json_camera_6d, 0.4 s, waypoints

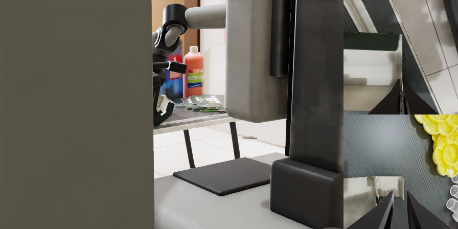R -83 -53 1354, -34 83 43, -20 -52 83, 17. L -50 -6 1178, 23 94 23, 21 18 -96, 3. Camera 247, 0 -98 -18
{"right": {"position": [-0.083, -0.053, 1.354], "rotation": [-0.918, -0.200, -0.343, -0.199, -0.516, 0.833], "gripper": 0.017}, "left": {"position": [-0.050, -0.006, 1.178], "rotation": [0.950, -0.271, 0.155, 0.209, 0.184, -0.960], "gripper": 0.003}}

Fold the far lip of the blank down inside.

{"right": {"position": [-0.082, -0.074, 1.356], "rotation": [-0.944, -0.206, -0.256, -0.202, -0.252, 0.947], "gripper": 0.018}, "left": {"position": [-0.049, -0.007, 1.179], "rotation": [0.949, -0.273, 0.158, 0.211, 0.179, -0.961], "gripper": 0.000}}
